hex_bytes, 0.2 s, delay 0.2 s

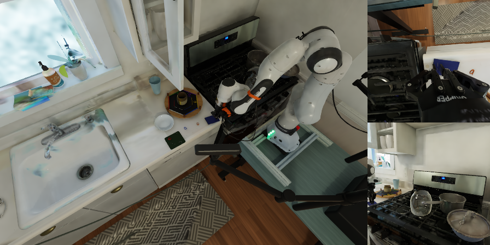R 246 1022 679, 0 100 0, -88 0 -47, 20. Camera 1056, 0 85 53, 100 0 0

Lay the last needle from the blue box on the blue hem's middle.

7F97FB828800800800C91
